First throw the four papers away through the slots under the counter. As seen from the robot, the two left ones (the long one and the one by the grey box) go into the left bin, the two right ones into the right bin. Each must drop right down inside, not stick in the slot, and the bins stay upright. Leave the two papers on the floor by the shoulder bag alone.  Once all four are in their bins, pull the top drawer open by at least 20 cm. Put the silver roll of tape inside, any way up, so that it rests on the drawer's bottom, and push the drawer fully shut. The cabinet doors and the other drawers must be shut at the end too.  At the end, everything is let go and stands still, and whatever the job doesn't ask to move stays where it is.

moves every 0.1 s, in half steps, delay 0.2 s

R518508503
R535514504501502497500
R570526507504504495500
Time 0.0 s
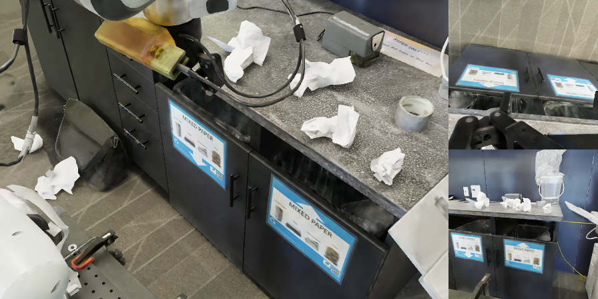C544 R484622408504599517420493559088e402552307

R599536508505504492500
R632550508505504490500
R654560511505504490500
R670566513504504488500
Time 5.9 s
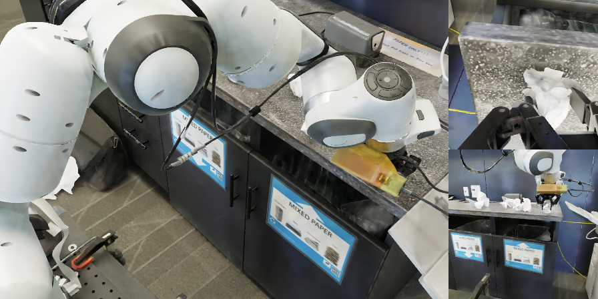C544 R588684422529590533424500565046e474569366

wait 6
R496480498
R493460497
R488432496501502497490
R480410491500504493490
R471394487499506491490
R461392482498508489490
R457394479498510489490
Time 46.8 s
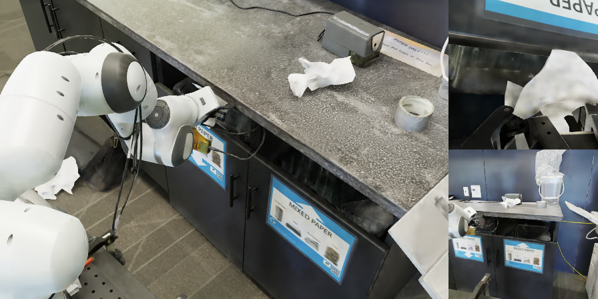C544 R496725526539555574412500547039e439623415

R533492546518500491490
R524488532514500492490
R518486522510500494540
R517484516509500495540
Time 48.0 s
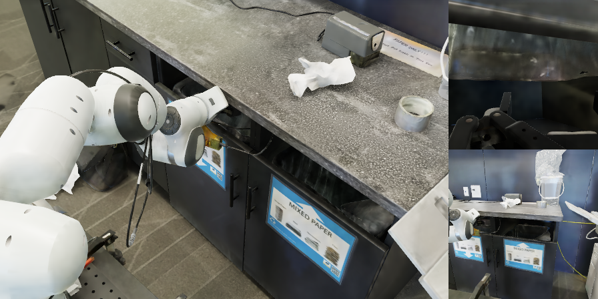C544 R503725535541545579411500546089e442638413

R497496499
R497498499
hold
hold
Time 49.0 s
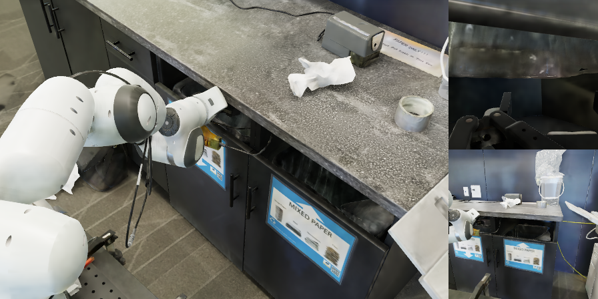C544 R502725535542543580411499546088e442639413

hold
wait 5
R490498483
R478496469
R461492444
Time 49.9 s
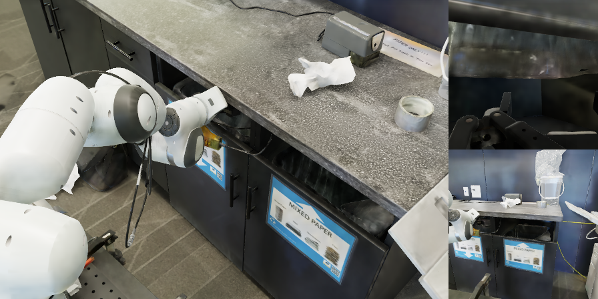C544 R502725535542543580411500546088e441638413

R447486425
R436478410
R429472403495502508500
R427462400492502510500
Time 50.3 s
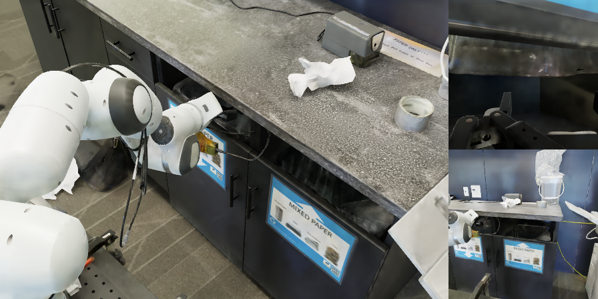C544 R499725530542541581411502546088e440635414

R426456398488502512500
R431448399485502514500
R433442403484502517500
R448432408484506517500
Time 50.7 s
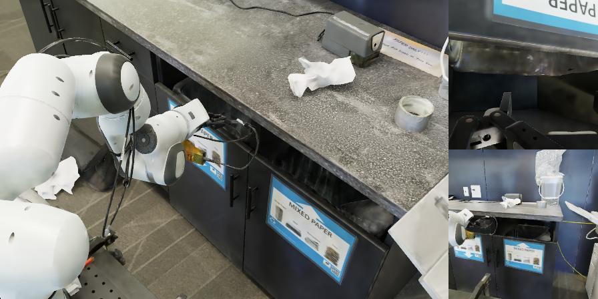C544 R490721516542543580411503545088e435621415

R458422413484506517500
R481402420486510516500
R500388423486514516500e484342439
R518370423486518516500e484332421
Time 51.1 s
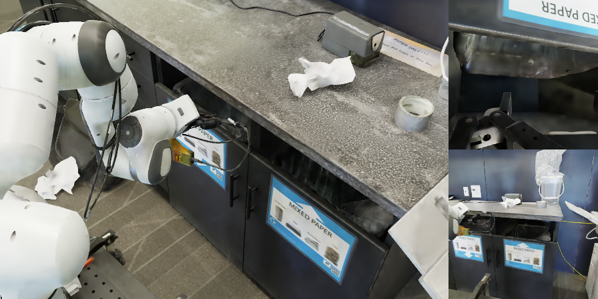C544 R485712504542549576412503547088e432604413

R532356422484522517500
R545358428486522516500
R554364434486522516500
R570380450487520513500
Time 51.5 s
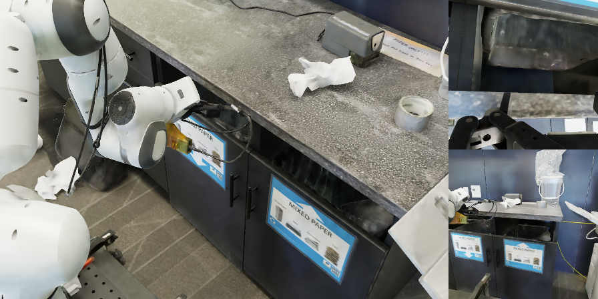C544 R490694495548553570417501555088e430584404

R584394465488520512500
R604414486492520510500
R621426503495520508500
R634442523497520507500
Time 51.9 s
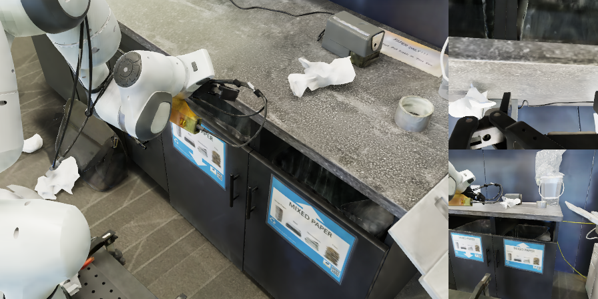C544 R503676487553559561424501566088e430568393

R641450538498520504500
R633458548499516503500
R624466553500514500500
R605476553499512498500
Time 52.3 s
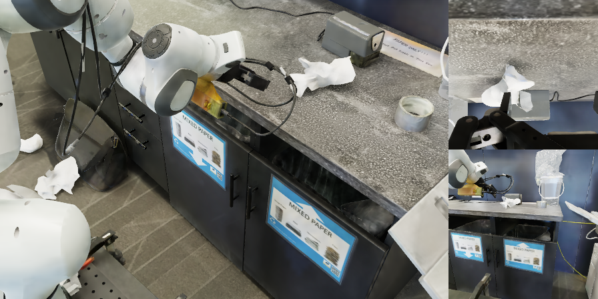C544 R523667485558562553433500574088e432566390

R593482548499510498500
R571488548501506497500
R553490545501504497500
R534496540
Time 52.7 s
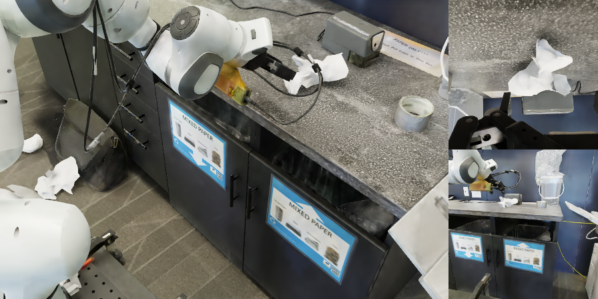C544 R538662487562562548439500579088e433569393

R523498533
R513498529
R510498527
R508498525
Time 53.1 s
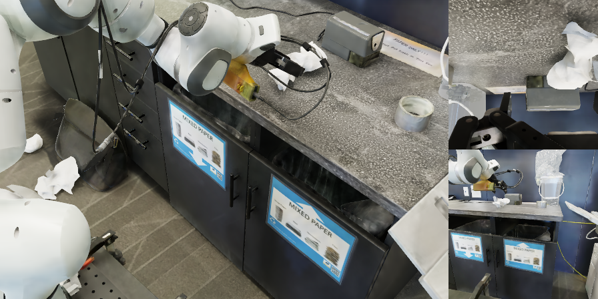C544 R542662489564561547440501580088e433572396

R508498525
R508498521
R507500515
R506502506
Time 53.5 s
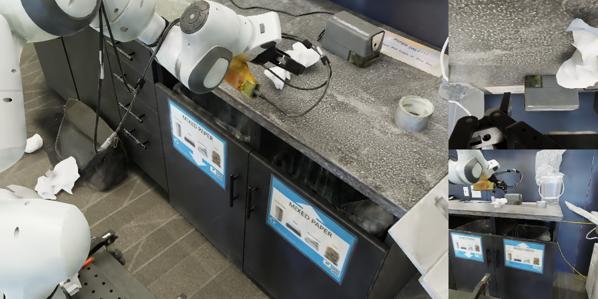C544 R542661491563561547439501580088e434573396

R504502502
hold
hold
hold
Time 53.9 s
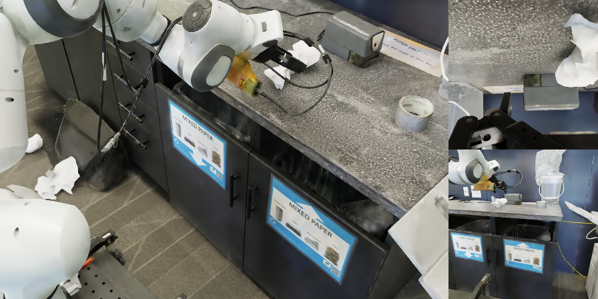C544 R544661493563561547440500580088e434574397

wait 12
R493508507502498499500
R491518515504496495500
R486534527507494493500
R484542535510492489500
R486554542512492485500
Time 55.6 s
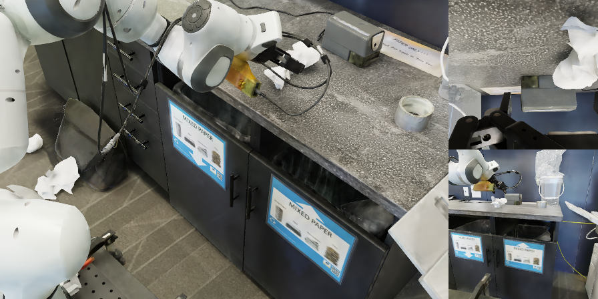C544 R542663494563561548439500579088e435575398

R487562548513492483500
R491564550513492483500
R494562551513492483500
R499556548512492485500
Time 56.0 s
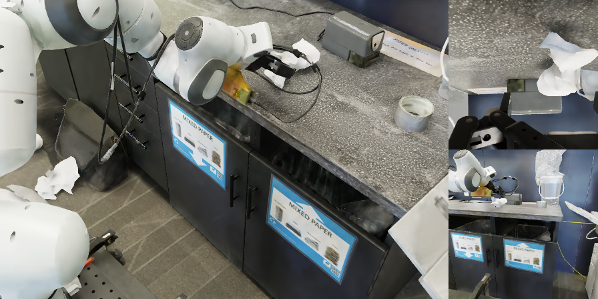C544 R537669499562557554435500576088e438579400

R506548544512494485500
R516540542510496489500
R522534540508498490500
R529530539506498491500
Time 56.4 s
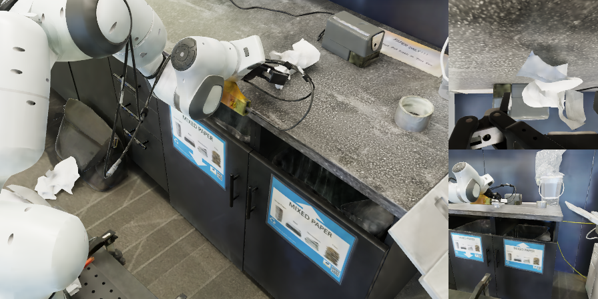C544 R535677505562552559432500573088e440586404

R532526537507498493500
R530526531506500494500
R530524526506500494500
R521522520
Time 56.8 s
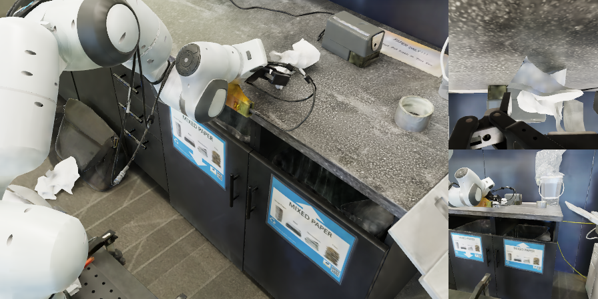C544 R537680509563549560431500572088e442592407

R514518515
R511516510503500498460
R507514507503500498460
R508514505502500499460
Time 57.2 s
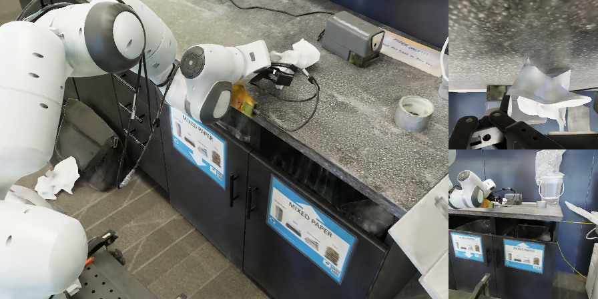C544 R539681511563548561431500572087e444596408

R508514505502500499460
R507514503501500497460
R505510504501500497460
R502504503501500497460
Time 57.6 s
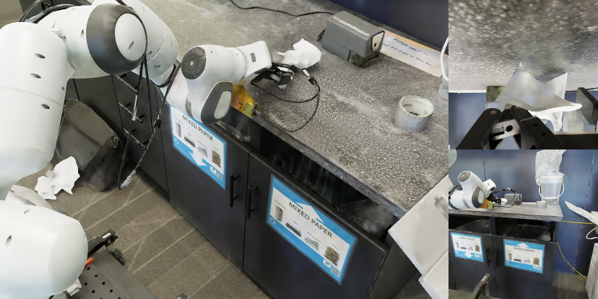C544 R540682511563548561431500572054e444596408

R501498502503500498460
R500496500502500499464
R501496497502500499467
R499496498500500500468
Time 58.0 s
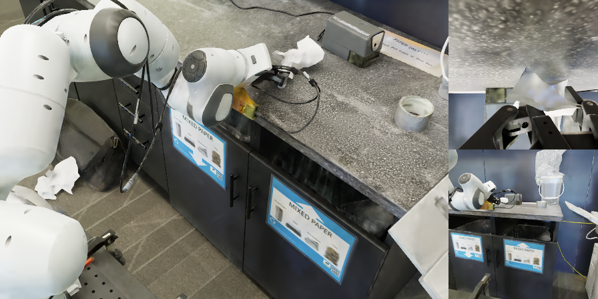C544 R540683512563547561431500572033e445598409

R499496498500500500468
R499498498500500500469
R499498498500500500470
R496502498498500501472
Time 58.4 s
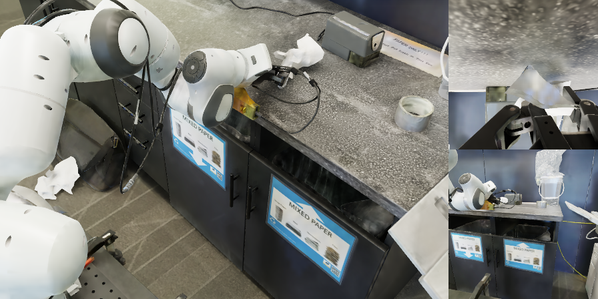C544 R541682512564546561431500572029e445599409

R496502498498500501474
R496502498498500501474
R496502498498500501474
R496502498
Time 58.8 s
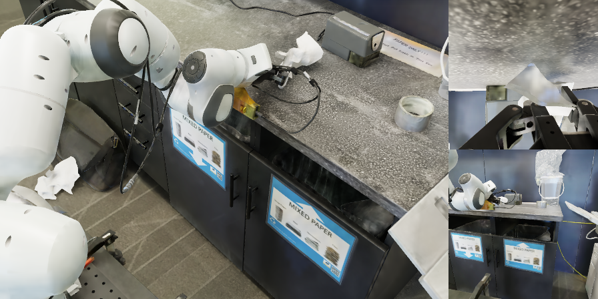C544 R541682512564546562431500572026e445599409

R496502498
R496502498
R496502498
R496502498
R496502498
R496502498
R496502498
R496502498
R498502497
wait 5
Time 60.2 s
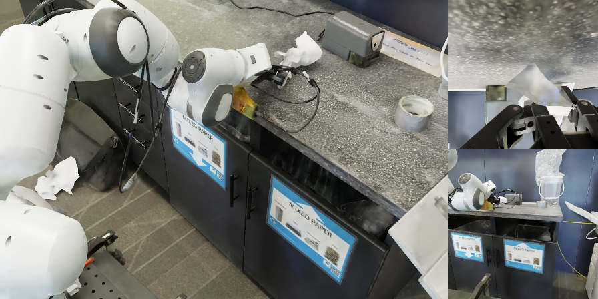C544 R540682512564546561431500572025e444598409

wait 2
R489488493
R476472487
R458452477
R444434471
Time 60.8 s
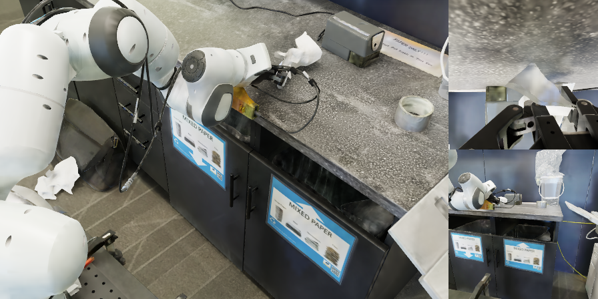C544 R540682511563547561431500572025e444597408

R434418461
R430410451
R418420440501496497490
R408432430501494497490
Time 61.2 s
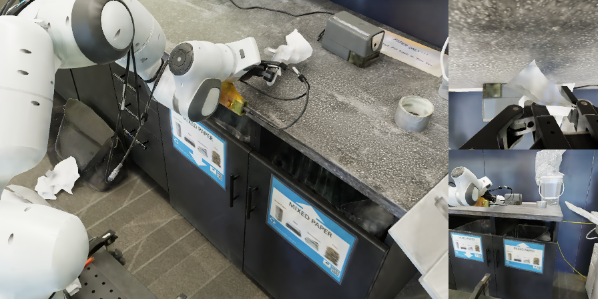C544 R531677509562549561430499572025e439589406

R393450418499490498490
R378462413497486499490
R366470411496484500490
R361470411496482500490
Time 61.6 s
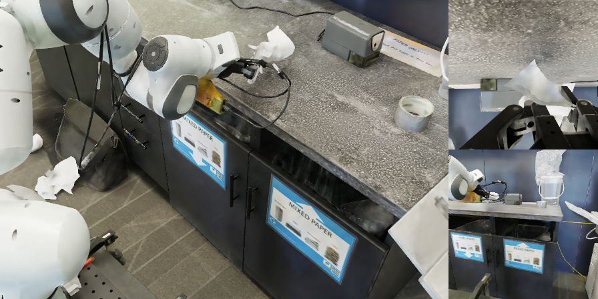C544 R517671500560551562428499570025e432576399

R361468411496482500490
R363466415498482501490
R377466423498484501490
R392468430500486500490
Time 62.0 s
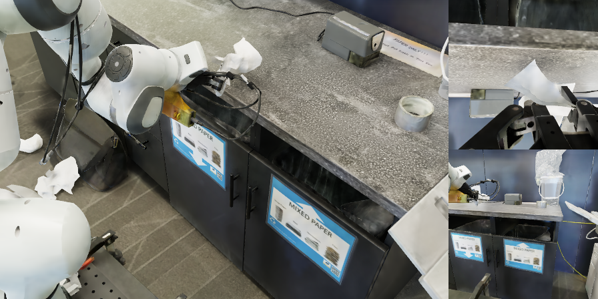C544 R498672489554555564423500564025e427567391

R414480445500488500490
R433492459502490499490
R454516479503492498490
R467536497505494497490
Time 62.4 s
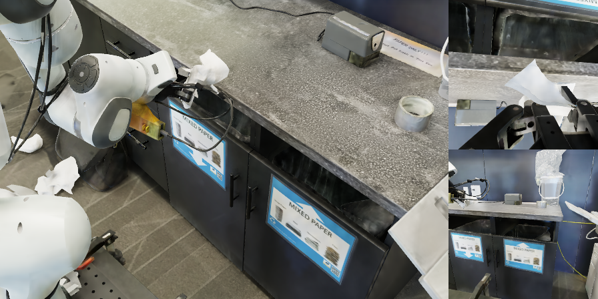C544 R478672478545560566418500557025e423559382

R480568517505494497490
R489594532508496498490
R498618543508496498490
R503630555509496499490
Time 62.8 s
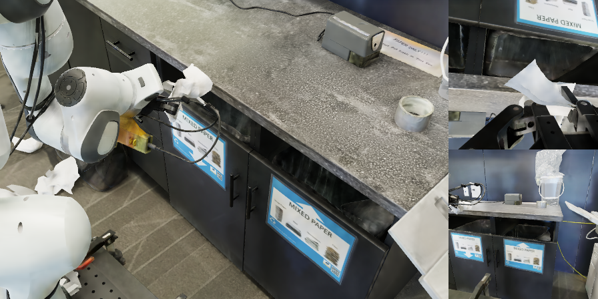C544 R468681472540564565414501551025e422560384

R505634562509498499490
R506632567512498500490
R510614574513498499490
R514600576515498498490
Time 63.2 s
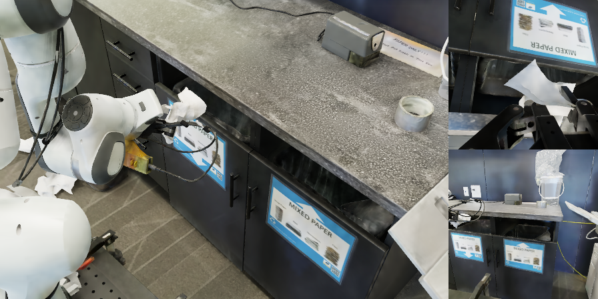C544 R464698473537567564413502548025e422571395

R527574587520498497490
R540554595521498496490
R550530601523500495490
R557514601525500494490e515584536
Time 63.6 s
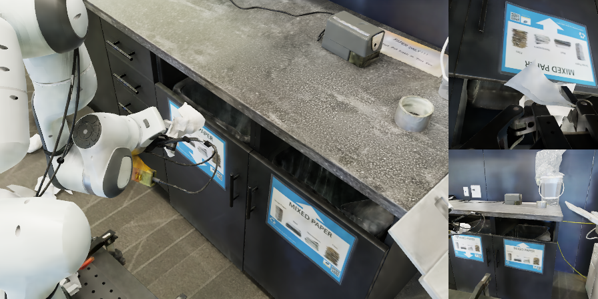C544 R464715479536567565411503546025e422587407

R559502600525500494490e511576529
R558496598525500494490
R559496595524500493490
R556496595522500494490
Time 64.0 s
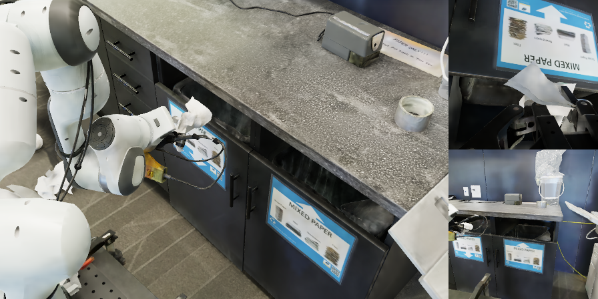C544 R469719489537563568411502546025e424595411

R555498593522500494490
R556500592522500494490
R558500591524500493490
R558500591524500493490
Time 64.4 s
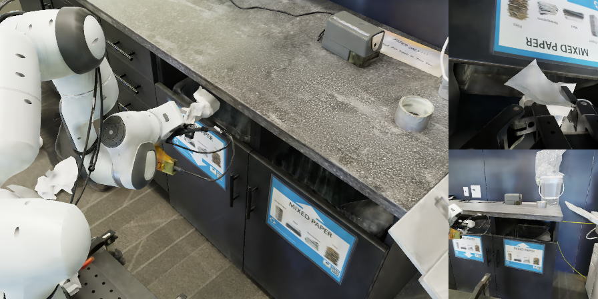C544 R475718498539558572412502547024e425601413

R558502591524500493490
R558502591524500493490
R558502591524498493490
R557502589525498492490
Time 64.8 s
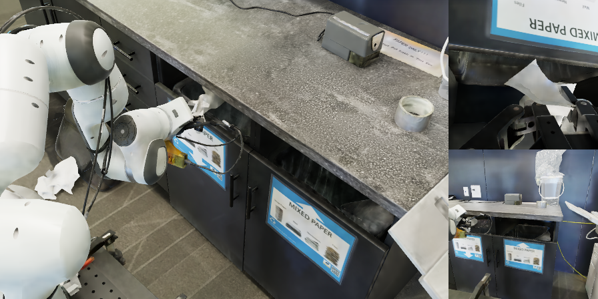C544 R481718507541552575412502547024e427609415

R555502590525498492490e512610509
R553504590525498492490e510616505
R550508589525498492490
R543510589525498492490
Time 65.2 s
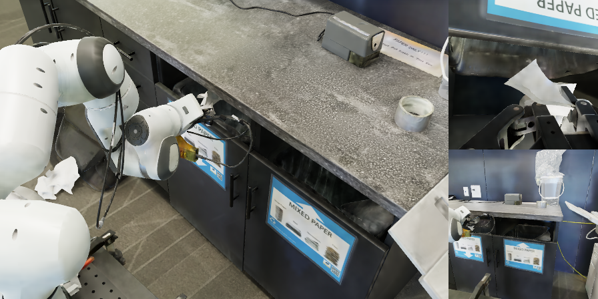C544 R488718516543546578412502547024e430618416

R540512588525498492490
R539512586524498493490
R534510578524496493490
R527508568521496492490
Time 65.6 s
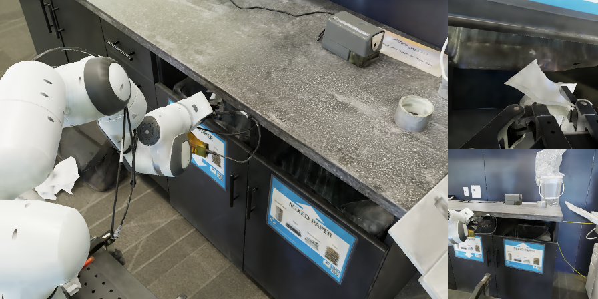C544 R495720525545540580412502548024e431629416

R517502551517494494490
R506500536515494493490
R500496526513494494540
R496494521510496494540
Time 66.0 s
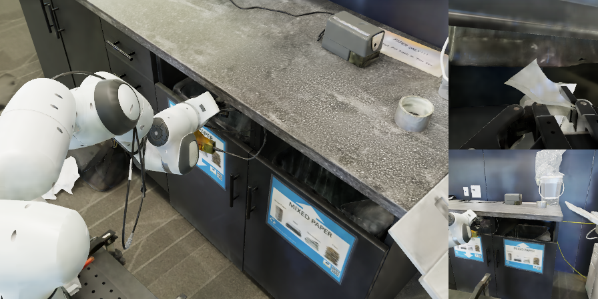C544 R499722532545535582412500548024e434640414

R497492518509496495540
R498492515509496495540
R497492514507496496540
R495488515508496498539
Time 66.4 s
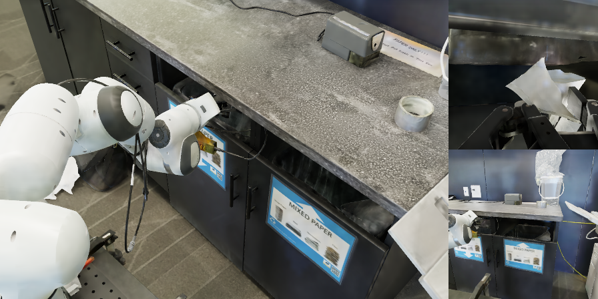C544 R500723533545534583412500548046e435643414

R494484513508498498530
R495482510506498499521
R497486507504500500513
R498492501502500499505
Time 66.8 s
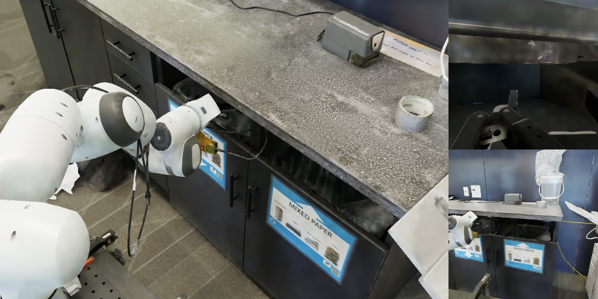C544 R499723534545532584412501547076e435646413

R501496497
R500500496
R501502494
R501502494
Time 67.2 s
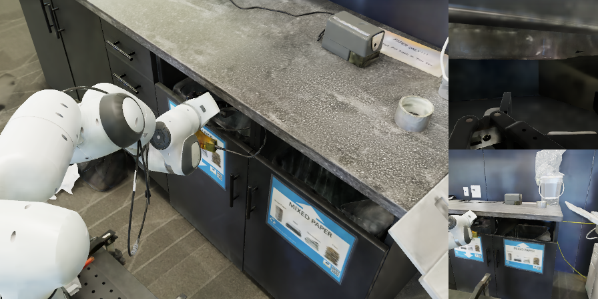C544 R499721535544530584411500546088e435647413

R501502497
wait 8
R489504486
R479508470
R462506446497500502500
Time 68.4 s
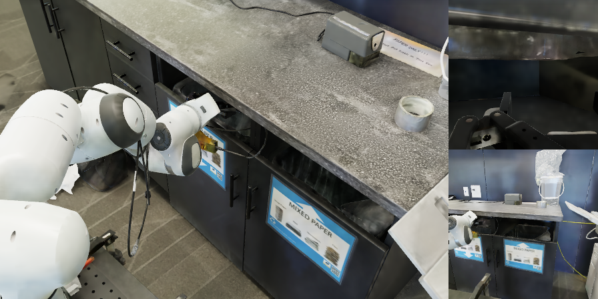C544 R499722535545530584411500547088e435646413

R451504427491500505500
R439490416486502511500
R432476408477500516500
R430462405475502520487
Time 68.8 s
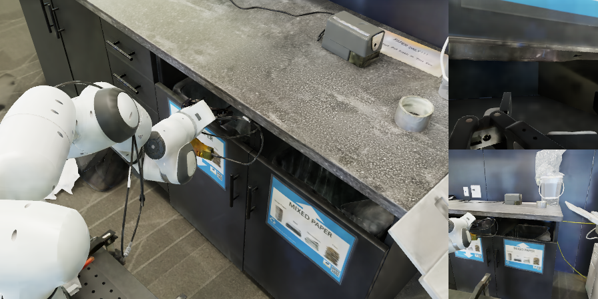C544 R495723528545530584411502546088e432642414

R431452399473502521487
R436450403476502522476
R437454409478502521485
R440460429482500520479
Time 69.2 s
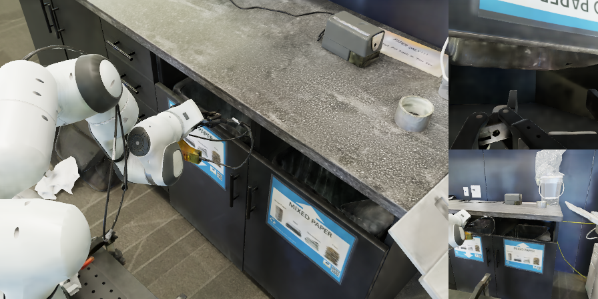C544 R487720518544539581411504546076e427625416

R441466449485498518487
R434474484488494519490
R431482514490492518500
R421488551491488520500
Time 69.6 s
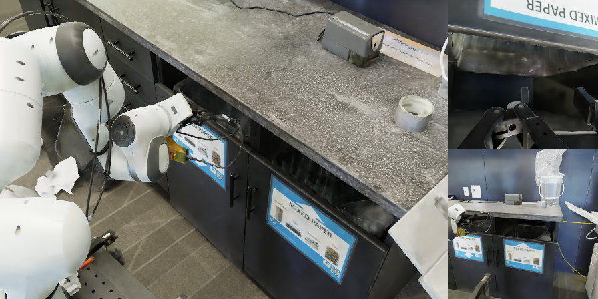C544 R479713509541547578411503545053e423609415

R411492580494486520500
R406492602494482520500
R405492617495482519500
R414492616497482518500
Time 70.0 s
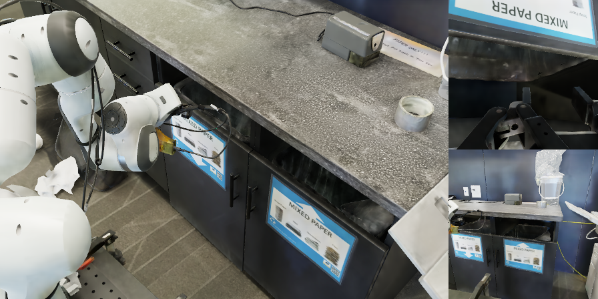C544 R467712515533553579408499539050e421604413

R424494610499484517500
R439498596499488514500
R454502582499490514500
R471508567500494512500
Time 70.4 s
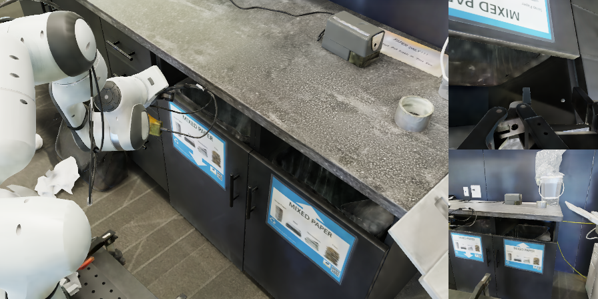C544 R452709529521556580405494529050e420604413

R480510555499496510500
R493512542500498507500
R500512531500500507500
R505512523500500507500
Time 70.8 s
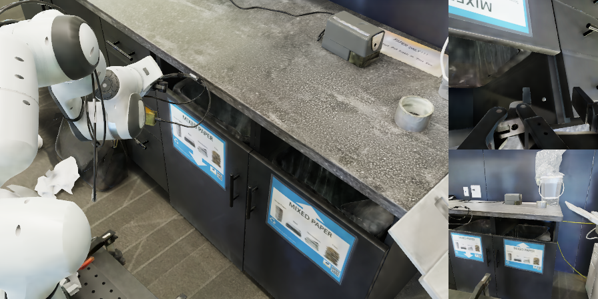C544 R446708537516557581404492525050e421605414

R506512517500500507500
R506512517500500507500
R506510517500502507500
R507508515
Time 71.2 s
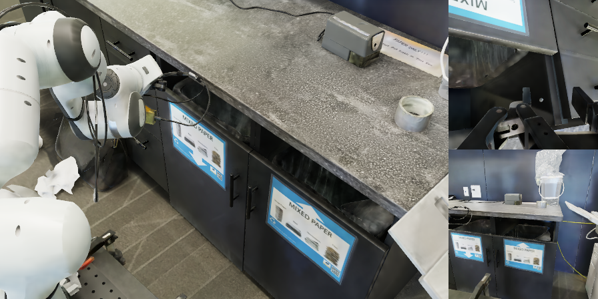C544 R446709538515557581404491525050e421606414

R505506511
R499504506
hold
hold
